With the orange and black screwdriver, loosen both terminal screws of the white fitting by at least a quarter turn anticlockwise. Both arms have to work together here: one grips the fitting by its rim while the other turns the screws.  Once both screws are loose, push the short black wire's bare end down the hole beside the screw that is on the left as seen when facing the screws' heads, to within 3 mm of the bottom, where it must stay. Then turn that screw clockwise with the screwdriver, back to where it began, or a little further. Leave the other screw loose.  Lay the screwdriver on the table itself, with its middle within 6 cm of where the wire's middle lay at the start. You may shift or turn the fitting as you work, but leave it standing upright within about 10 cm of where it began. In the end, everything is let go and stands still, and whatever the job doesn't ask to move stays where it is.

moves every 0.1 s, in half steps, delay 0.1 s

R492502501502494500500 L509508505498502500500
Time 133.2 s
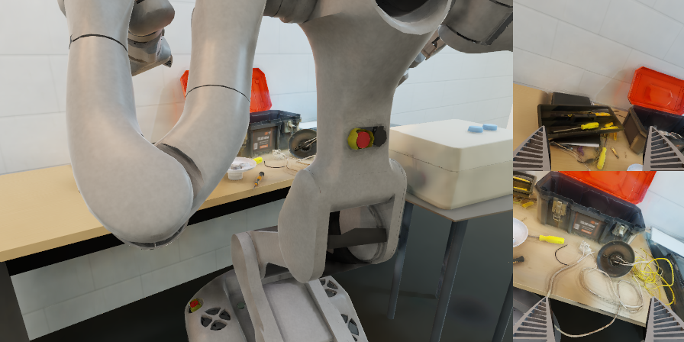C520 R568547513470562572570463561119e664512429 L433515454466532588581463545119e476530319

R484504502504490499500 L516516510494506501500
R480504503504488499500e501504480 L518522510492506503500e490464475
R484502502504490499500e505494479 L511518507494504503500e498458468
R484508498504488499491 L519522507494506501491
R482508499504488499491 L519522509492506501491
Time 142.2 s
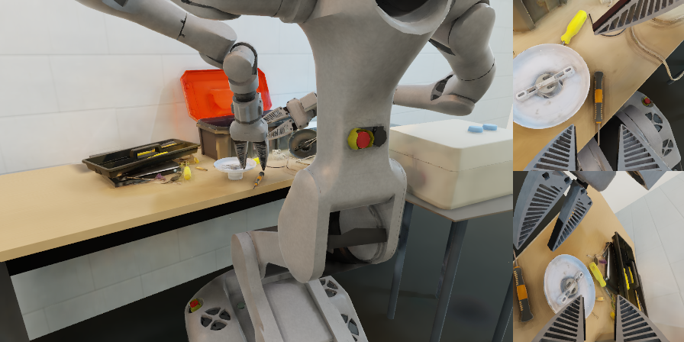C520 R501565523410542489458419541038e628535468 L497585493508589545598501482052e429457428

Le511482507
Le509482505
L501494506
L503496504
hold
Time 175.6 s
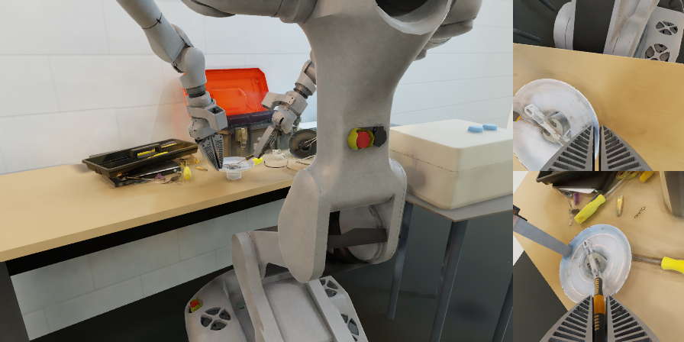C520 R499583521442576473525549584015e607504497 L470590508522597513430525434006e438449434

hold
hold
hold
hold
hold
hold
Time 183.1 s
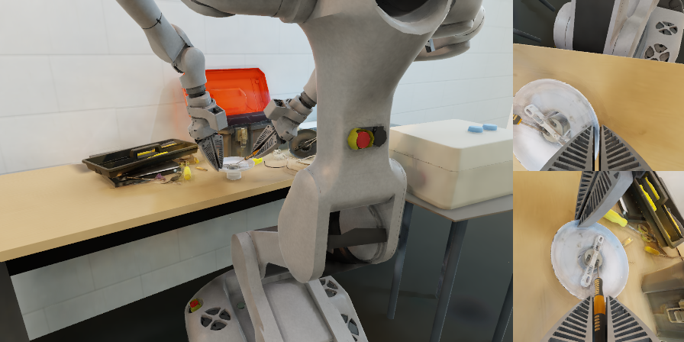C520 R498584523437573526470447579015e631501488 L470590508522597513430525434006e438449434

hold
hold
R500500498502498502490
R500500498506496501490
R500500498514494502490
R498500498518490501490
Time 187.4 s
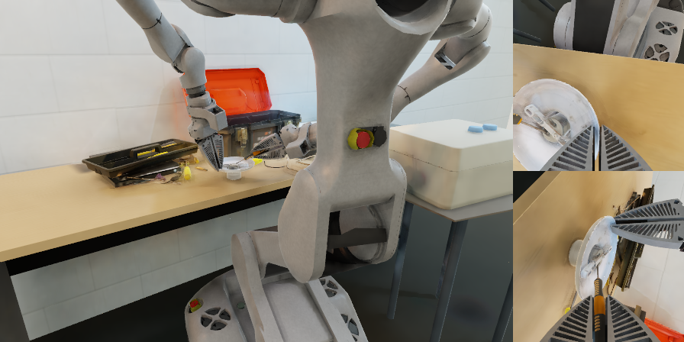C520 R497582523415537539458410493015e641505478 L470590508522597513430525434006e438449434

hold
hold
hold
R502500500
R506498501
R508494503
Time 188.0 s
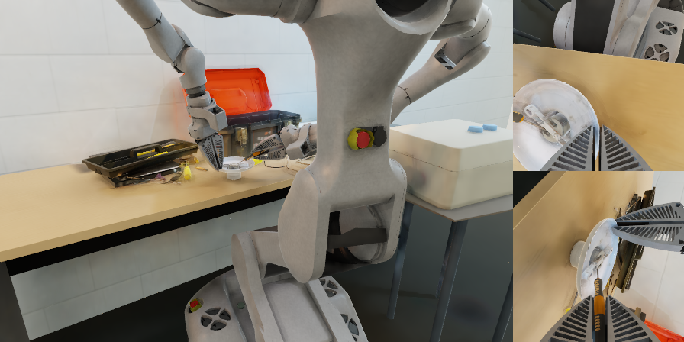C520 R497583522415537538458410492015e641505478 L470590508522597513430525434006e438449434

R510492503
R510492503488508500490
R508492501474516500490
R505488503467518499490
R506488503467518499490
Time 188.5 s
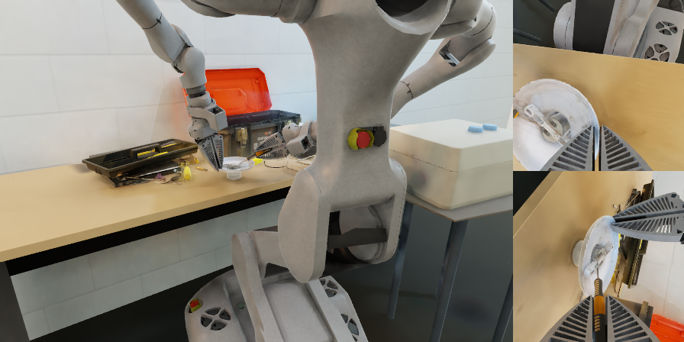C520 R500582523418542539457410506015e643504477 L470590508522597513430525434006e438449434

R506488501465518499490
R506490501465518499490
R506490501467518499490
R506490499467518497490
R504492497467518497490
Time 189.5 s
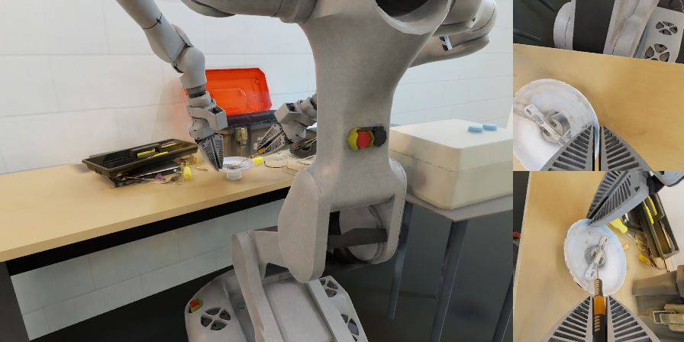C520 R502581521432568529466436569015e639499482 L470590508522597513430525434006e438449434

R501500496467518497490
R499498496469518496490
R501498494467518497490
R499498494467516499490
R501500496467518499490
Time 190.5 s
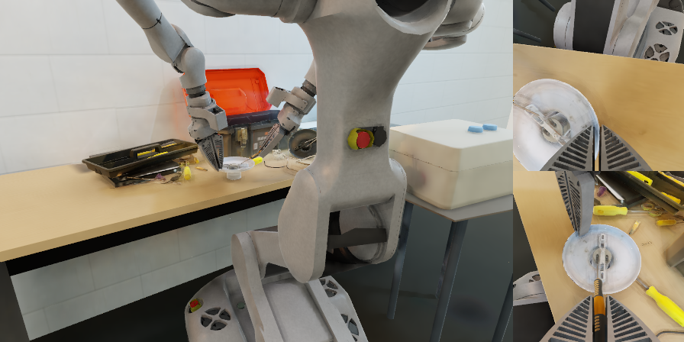C520 R503581518442581504492489599014e628497491 L470590508522597513430525434006e438449434

R500512488463518497490
R500512488465518497490
R497506494465518497490
R497504494465516497490
R495502495465518497490
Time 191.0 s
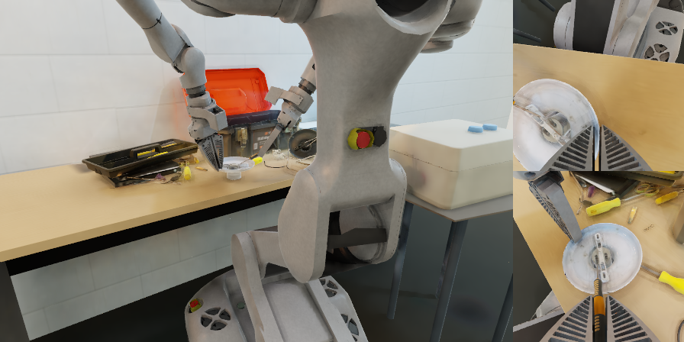C520 R502582518443581489509519598014e621499494 L470590508522597513430525434006e438449434

R495502493465518497490
R495502493463518497490
R495502493464518499490
R493502495480510499490
R493502495494502499490
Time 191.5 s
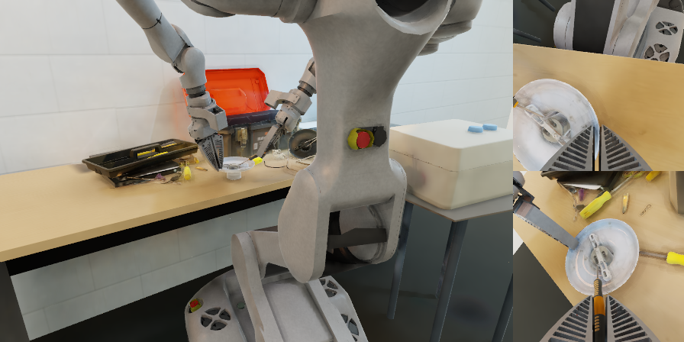C520 R502583517442577475524546585014e614501496 L470590508522597513430525434006e438449434

R491500493
R491500495
R493500495
R493500495
R494500497
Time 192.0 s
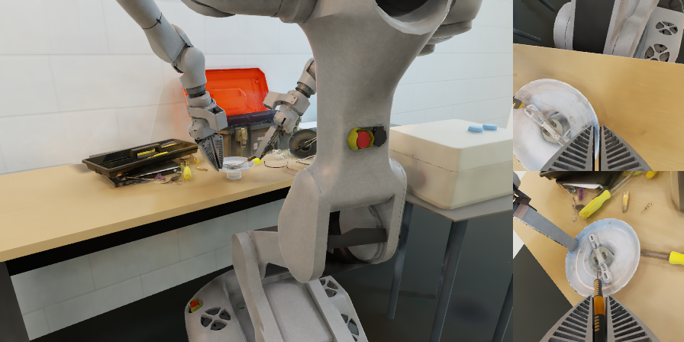C520 R501583517442578474524546585014e612501497 L470590508522597513430525434006e438449434

R494500497
R495500497
R497498496
R497498496
R497498496
hold
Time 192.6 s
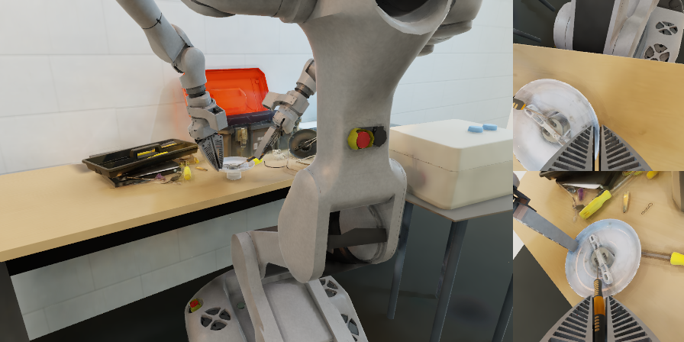C520 R500584517442577474524547585014e611501497 L470590508522597513430525434006e438449434

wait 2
R498500498
R496500499500502502490
R494498499
R496500501
R496500503
R496502501
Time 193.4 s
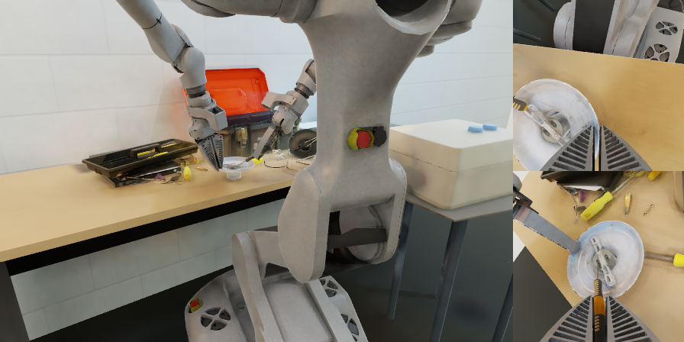C520 R499584516442577474524547585014e612502497 L470590508522597513430525434006e438449434

hold
R496500503
R497500505
R497500505
R497500505
R497500506
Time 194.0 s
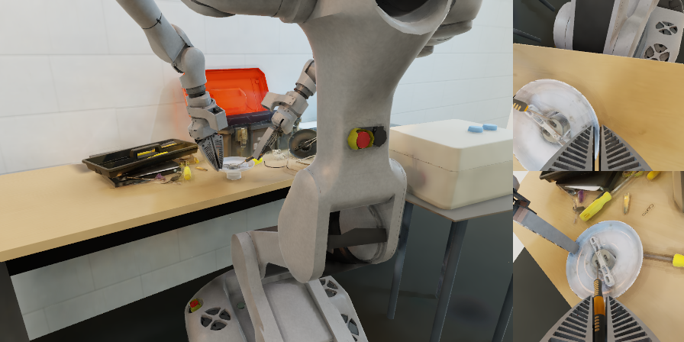C520 R499584516442577474525547585014e611502497 L470590508522597513430525434006e438449434

R499500506
R499500504
R496500503
R496500501
R498500498
hold
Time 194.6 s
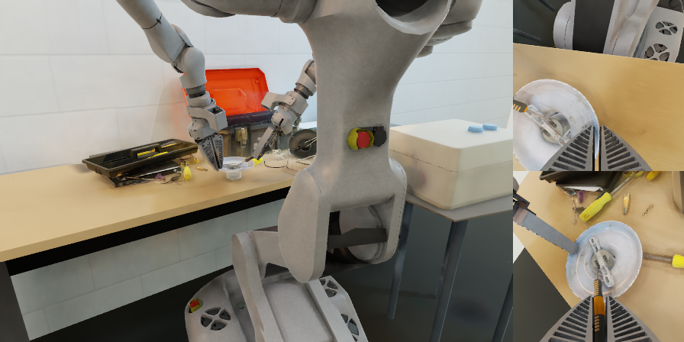C520 R499584517442577474524547585014e611502497 L470590508522597513430525434006e438449434

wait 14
R498498500
hold
R498498502
R499498504
R499498504
R498498502
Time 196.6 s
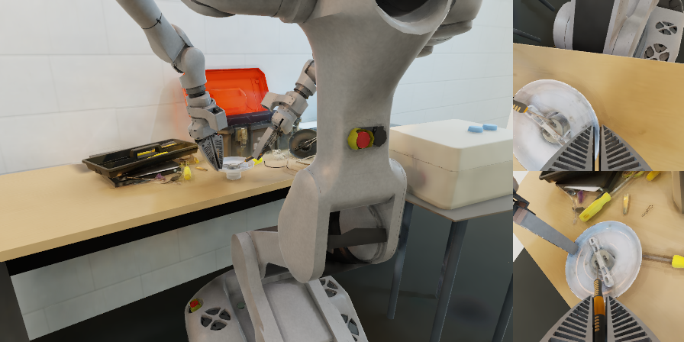C520 R498584517441577474524547585014e611502497 L470590508522597513430525434006e438449434

R499500504
R499500504
hold
hold
R502500500
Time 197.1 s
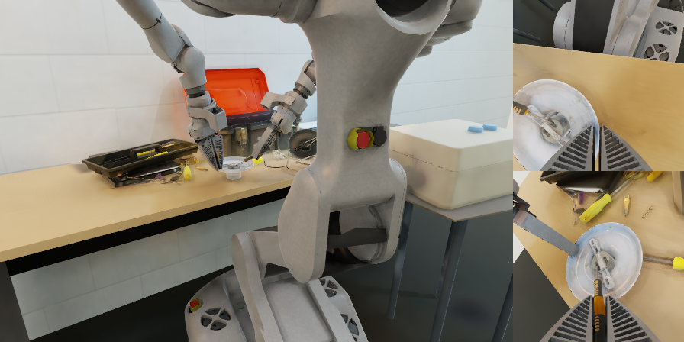C520 R498584517441577474524547585014e610502497 L470590508522597513430525434006e438449434

R502502498
R500502498
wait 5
R500500498502498500490
R500500498506496501490
R500500500514492502490
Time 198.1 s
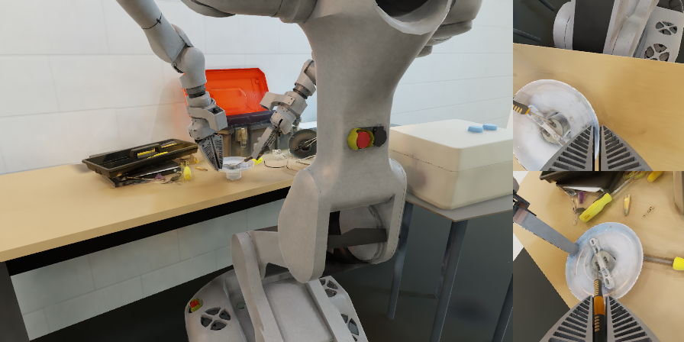C520 R498584517442577475523545586014e611502497 L470590508522597513430525434006e438449434

R500500500518488501490
R500498500522486501490
R500498500523486503490
R500498500523486503490
R500498500523488503490
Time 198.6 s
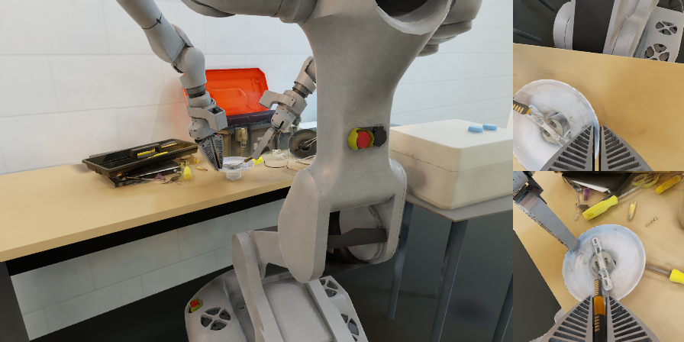C520 R498584517443580483514531594014e615501496 L470590508522597513430525434006e438449434

R500496500523488503490
R500496500523488503490
R500498500516490502490
R500498500510494501490
hold
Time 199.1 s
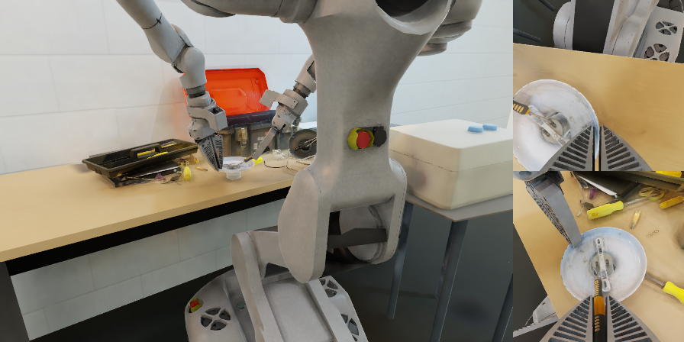C520 R498584517442581491505514599014e619500495 L470590508522597513430525434006e438449434

hold
hold
hold
R500498500502498500490
R500498500506496499490
R500500500514492500490
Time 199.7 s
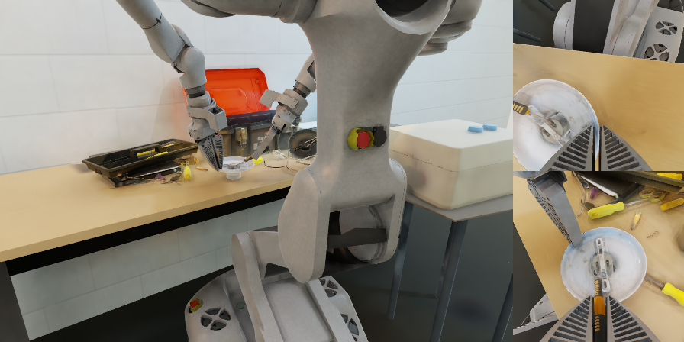C520 R498584517443582492503511599014e620500494 L470590508522597513430525434006e438449434

R500500500520490501490
R500500500523488503490
R500498500523486503490
R500498500523486503490
R500498500523488503490
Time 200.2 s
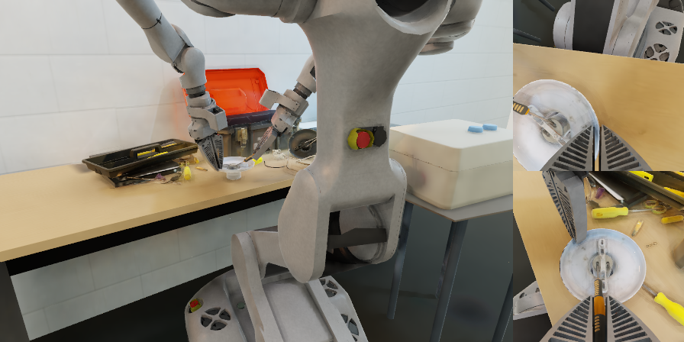C520 R498584518442581501493494600014e623500493 L470590508522597513430525434006e438449434

R500500500521488503490
R500500502521488503490
R500500500514492502490
R500500500510496501490
hold
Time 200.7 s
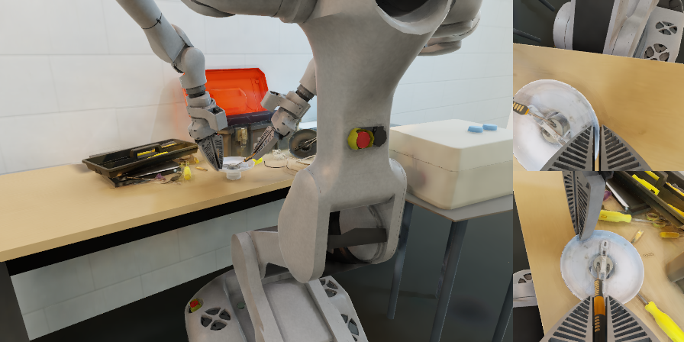C520 R498584518440579509484478596014e627500491 L470590508522597513430525434006e438449434

hold
hold
hold
R500500502504498499490
R500500502506496501490
R500500500512494502490
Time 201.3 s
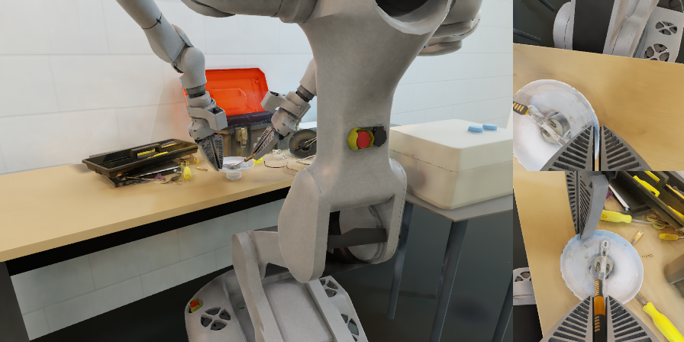C520 R498584518439579510483475595014e627500491 L470590508522597513430525434006e438449434

R500498500518490501490
R500498500522488501490
R500498500523488503490
R500498500523488503490
R500498500523488503490
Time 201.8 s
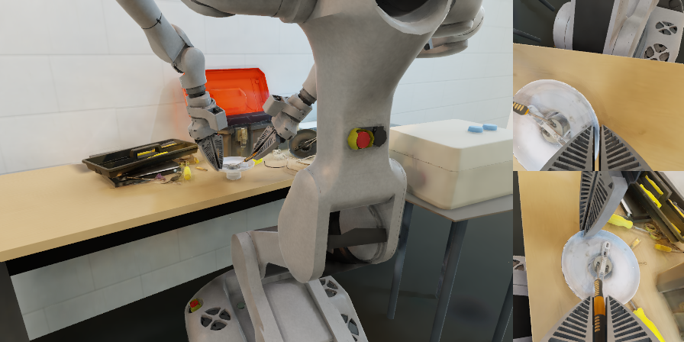C520 R498583518437575519474456586014e631500488 L470590508522597513430525434006e438449434

R500498500523488503490
R500498500523488503490
R500498500514492502490
R498500500508496501490
hold
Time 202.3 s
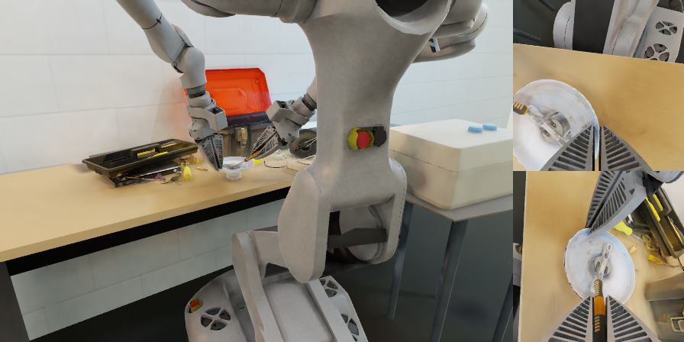C520 R498583518434571525468444576014e634501486 L470590508522597513430525434006e438449434

hold
hold
hold
R500500500504498499490
R500500500506498501490
R500500500512494502490
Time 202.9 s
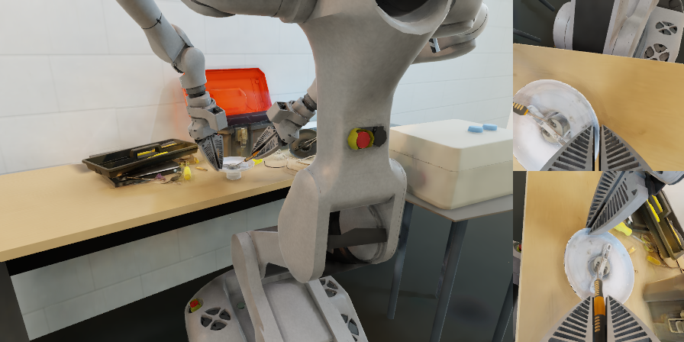C520 R498583518433570526467442575014e634501486 L470590508522597513430525434006e438449434

R500498500520490501490
R500498498522488501490
R500498498523488503490
R500498498523486503490
R500500498523486503490
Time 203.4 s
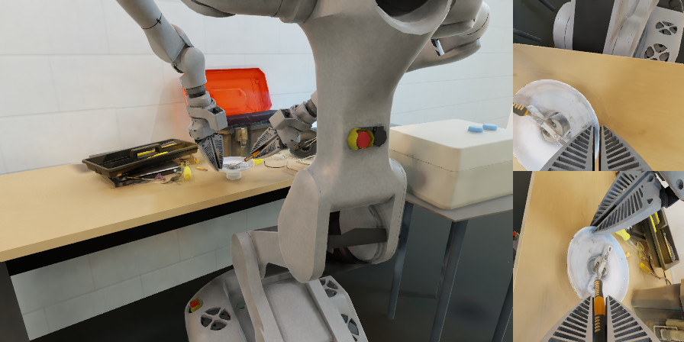C520 R497583519429563532462428557014e637502483 L470590508522597513430525434006e438449434

R500498498521488503490
R500498498521488503490
R500500498514492502490
R500500498508496501490
hold
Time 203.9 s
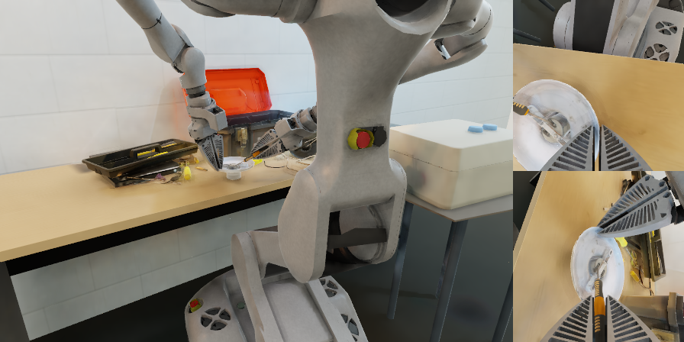C520 R497583518425557535459420543014e639503481 L470590508522597513430525434006e438449434

hold
hold
hold
R500500500504498499490
R500500500506496499490
R500500500514492500490
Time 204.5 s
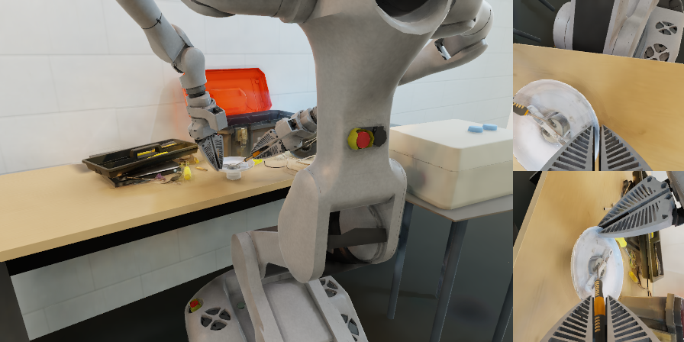C520 R497583518425556535458419540014e640503480 L470590508522597513430525434006e438449434

R500500500520490501490
R500498500523488503490
R500500500523488503490
R500500500523488503490
R500500500523488503490
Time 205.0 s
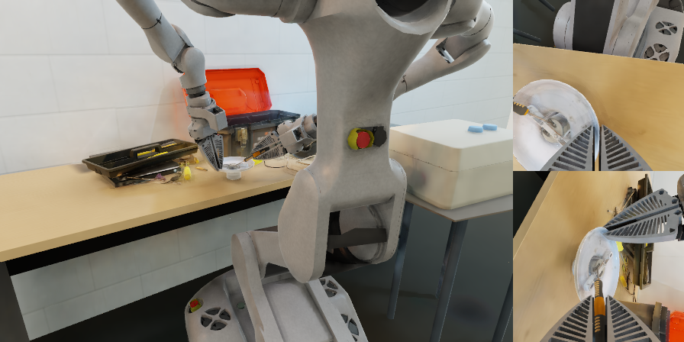C520 R497582518420547538457412519014e641504479 L470590508522597513430525434006e438449434

R500500500522486501490
R500500500522488501490
R500500500514492502490
R500502500508494501490
hold
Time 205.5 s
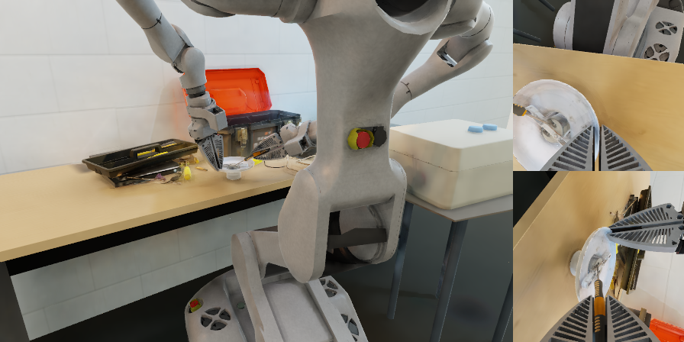C520 R497582518417540538457410502014e642504477 L470590508522597513430525434006e438449434

hold
hold
hold
R502500500
R506496501
R512492502
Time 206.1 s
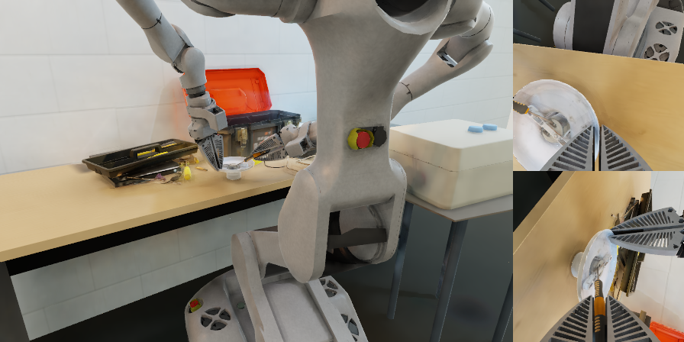C520 R497582518416540537457410502014e642504477 L470590508522597513430525434006e438449434

R519488503
R523484503
R525482505
R527482504
R521484505
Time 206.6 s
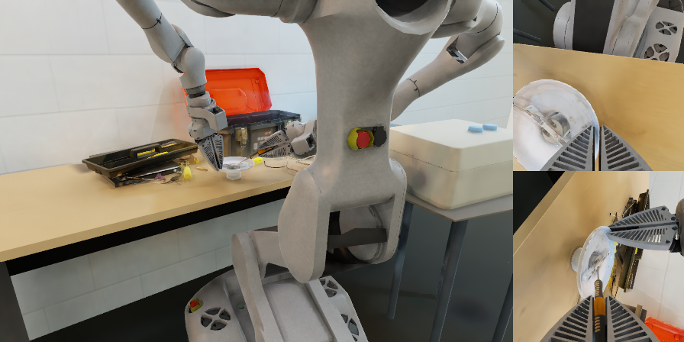C520 R503579518416540537457410501014e647501473 L470590508522597513430525434006e438449434

R523486503496504499490 L500500500500500500514
R524484501490506497490 L500500500500500500511
R526484498488506498490e518476481 L500500500500500500510
R522488497482510499490e512478486 L498488500
R512482502478514499490 L496476499
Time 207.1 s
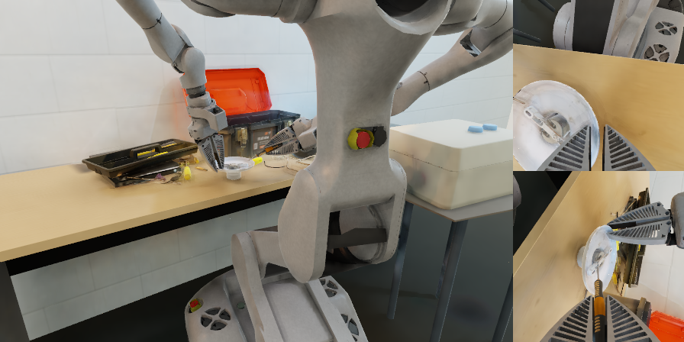C520 R508577517419545536456411512014e651498468 L470589508522597513429525434016e437448434

R508486499482512501490 L496476499
R508490497482510499490 L500474502500496498500
R512494496477512497490 L505470503497494496500
R510490497480512499490 L505470507497492496500
R510492497482512499490 L510476515497488492500
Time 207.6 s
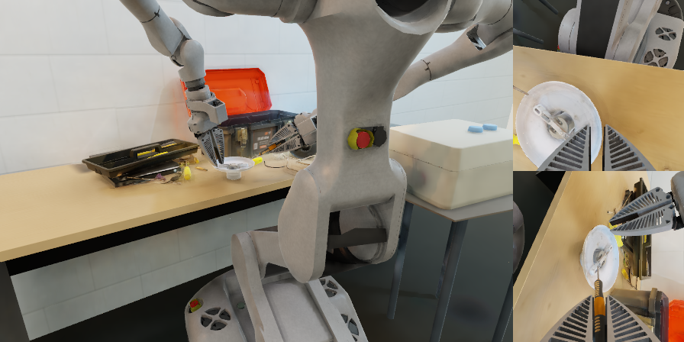C520 R510576515423553535457416533014e653496466 L471584507524596512432525431016e437446432

R512494498482512499490 L517482518495484491500
R512492496482512499490 L519488520494484489500
R510494499486508498490 L514494514497488492500
R508494499488508498490e499484506 L512494512495488493500
R508494497484510498490e499482506 L519492518493484491500
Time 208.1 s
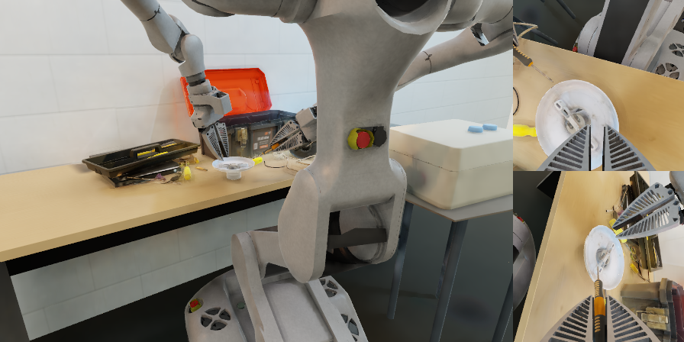C520 R513576514427559533459422548014e653495466 L474581511530595512442528423016e438447433

R504482501484510500490 L521492521493482491500
R504488499488508500490 L514496516495486493500
R508494499488508498490 L514498516495486493500e497514505
R509496495484508498490 L519498518495484491500
R509494495482510499490 L519500518495482491500
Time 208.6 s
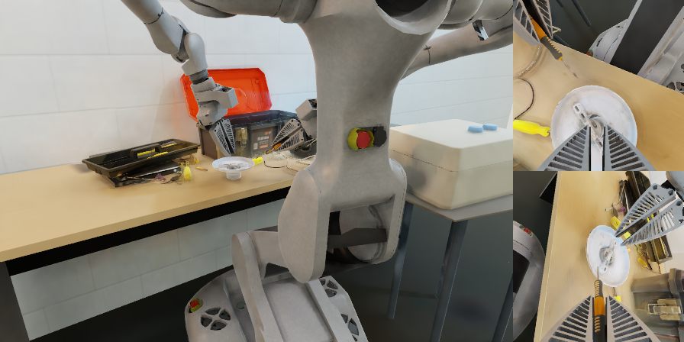C520 R515575512430564530462430561014e653492467 L480579515536593511455528415016e439449436

R508494497484510498490 L514500516495484493500
R508494497486508498490 L517500518495486493500
R507496495486508498490 L519502520493484491500
R507496495486508498490e497482506 L521504519493484491500
R509496495484508498490e497480506 L521506519495484491500
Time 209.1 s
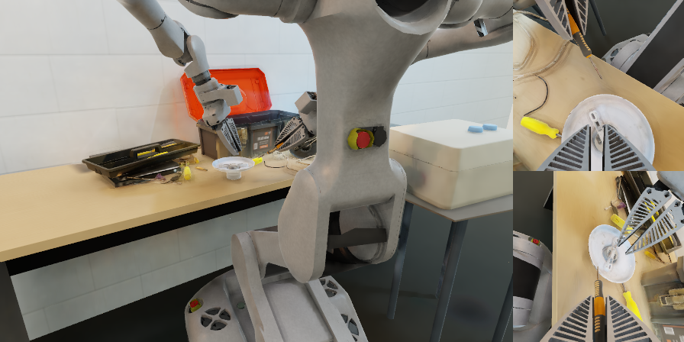C520 R517575510433570525467441573014e652491468 L484579519543590512469526409016e439453438

R503488508492506501490 L512504512497490494500
R503490506494504501490 L510504513495490495500
R505498493490506499490 L519502520495486493500
R507496495488506498490 L521506519495484493500
R508496499488506498490 L521506519495484491500
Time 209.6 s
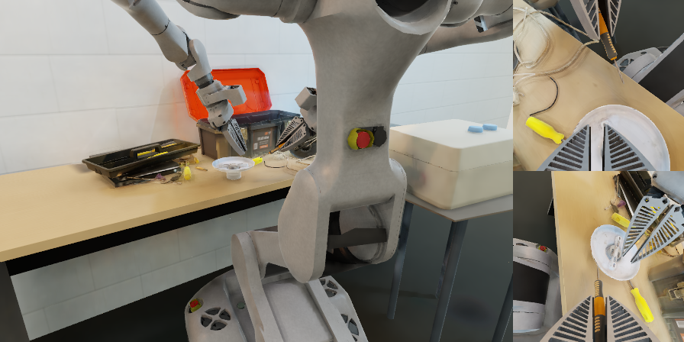C520 R518574509434572522471448580014e652488469 L489580522547587513481524405016e441456440

R504498501492504499490 L512502516497490494500
R502498502e497482506 L512504516495490495500
Re497480506 L521502519495486493500
R495486509 L523506519495484491500e499522506
R495490507 L521506519495484491500e499522506
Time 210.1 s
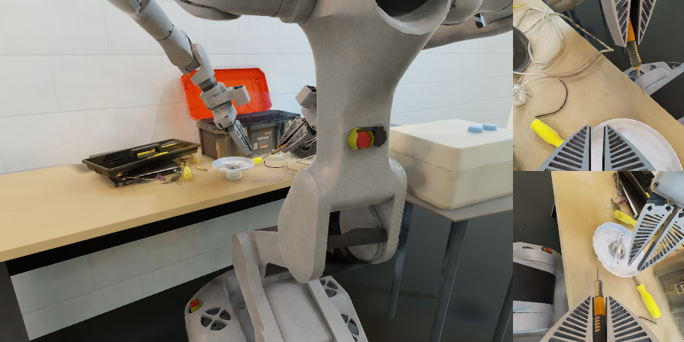C520 R519573510435573520472452583014e652486470 L495581527552584515494521402016e442459443

L510506511495488495500
R501502496 L510506511495490495500
L521502519495488493500
Re495476509 L523506521495484491500
Re495472511 L523506519495484491500
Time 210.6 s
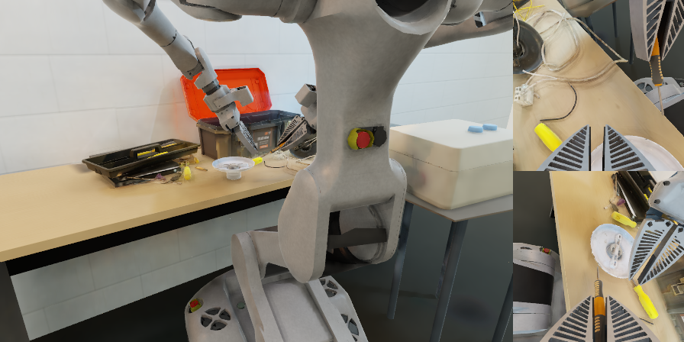C520 R520574508435574520472453584014e651485470 L498582530556581517505517402016e442463444

R494484515 L512504514495490495500
L512504514495490495500
R503508495 L519504518495486493500
R504506497e493472511 L521508519495484493500
Re494468513 L521508521495486491500
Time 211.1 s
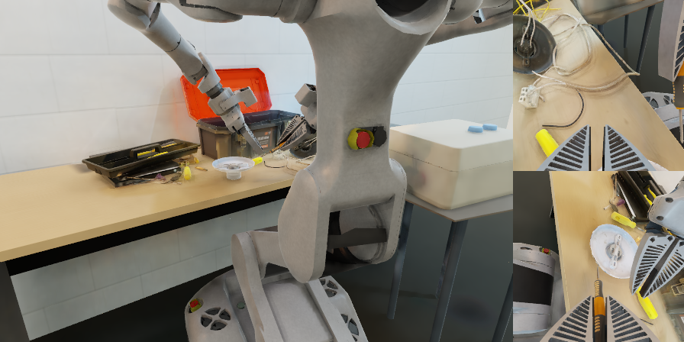C520 R520575508435574519472454584014e651482471 L504583533559578520518512402016e444466446

R495488511 L516506516495490493500
L514510514495490495500
R504504497 L516512514495490495500
R504504499 L516512516497490494500
Re495478509 L516512514497490496500e500520502
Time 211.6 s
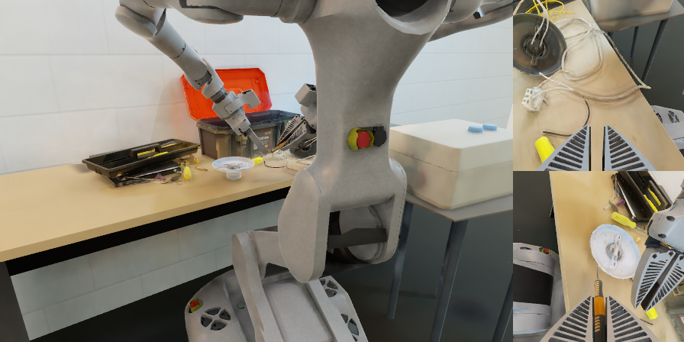C520 R519573510435573520472452583014e650479473 L508585537562575522525507404016e446470448

Re493478509 L514510514497490496500
R499494504 L509514509495492497500
R500500500 L507512509497492496500
R502502498 L510506511497494496500
R502502498 L505506507
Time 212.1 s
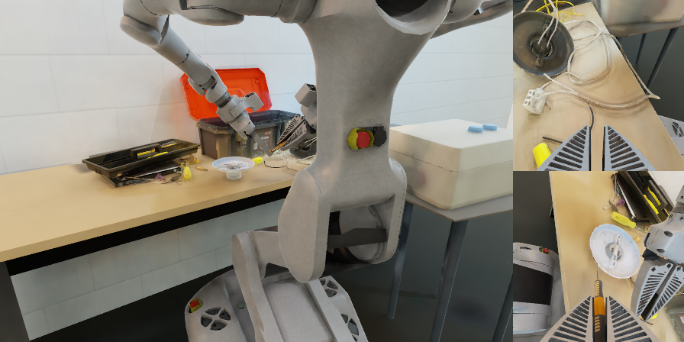C520 R519573510435573520472452583014e650477473 L511588539563574525532504405016e447473449

L505504507498496498500
L507504505
L507506507498496498500
Re497488506 L507504509500494498500
Re495488507 L505504507
